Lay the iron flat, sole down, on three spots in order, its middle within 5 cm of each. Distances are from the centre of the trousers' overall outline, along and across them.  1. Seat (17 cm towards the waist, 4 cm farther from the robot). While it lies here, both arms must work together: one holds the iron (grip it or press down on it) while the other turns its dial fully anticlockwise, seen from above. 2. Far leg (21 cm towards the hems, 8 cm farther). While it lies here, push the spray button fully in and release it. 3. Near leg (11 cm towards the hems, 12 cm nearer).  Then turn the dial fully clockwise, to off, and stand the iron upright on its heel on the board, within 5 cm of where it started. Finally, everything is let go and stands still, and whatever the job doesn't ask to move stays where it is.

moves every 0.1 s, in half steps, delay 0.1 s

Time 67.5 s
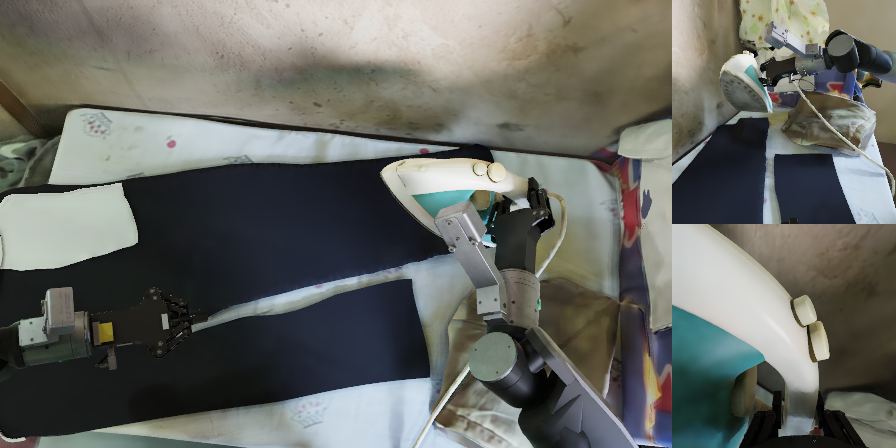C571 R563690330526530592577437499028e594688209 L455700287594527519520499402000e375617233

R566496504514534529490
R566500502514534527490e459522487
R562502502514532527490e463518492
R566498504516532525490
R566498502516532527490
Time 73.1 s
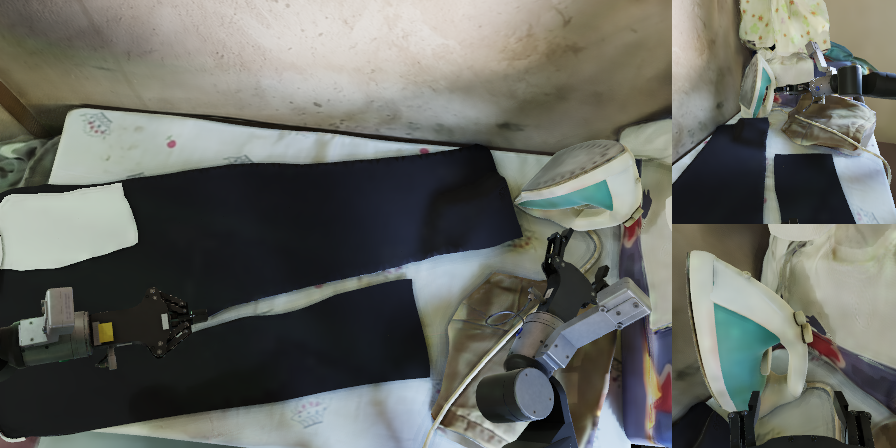C571 R588709312554532578570533437069e565696182 L455700287594527519520499402000e375618232

hold
hold
hold
hold
hold
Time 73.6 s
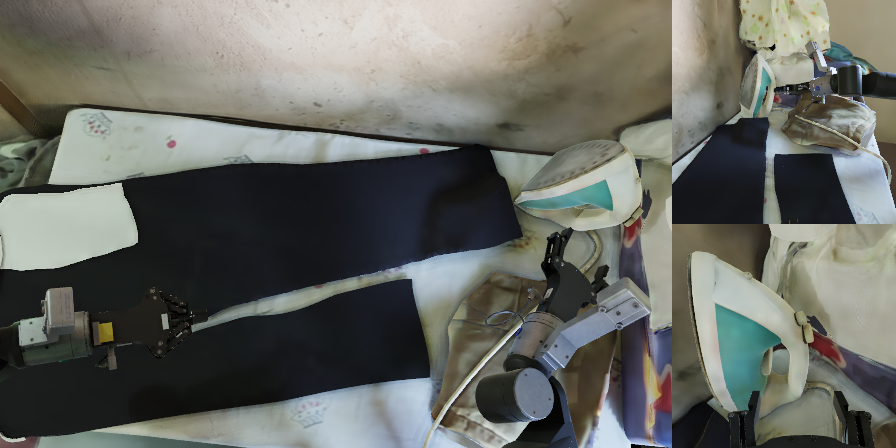C571 R588709313554532578570533437069e566696183 L455700287594527519520499402000e375618232

hold
hold
hold
hold
hold
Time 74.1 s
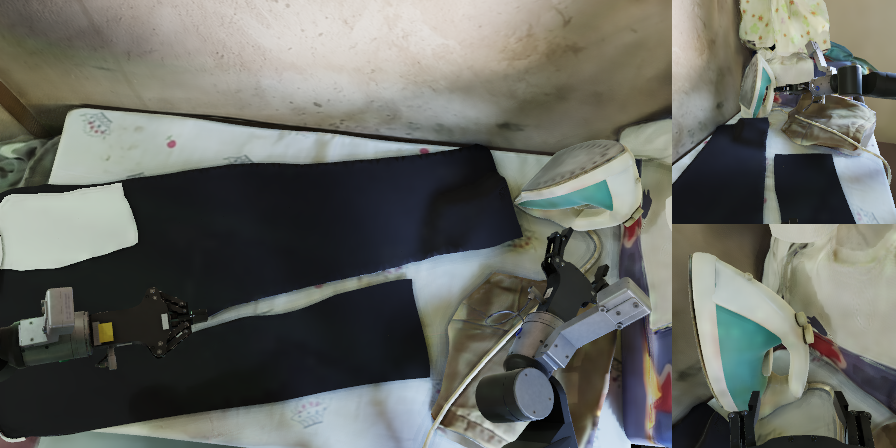C571 R588709313554532578570533437069e566696183 L455700287594527519520499402000e375618232

done
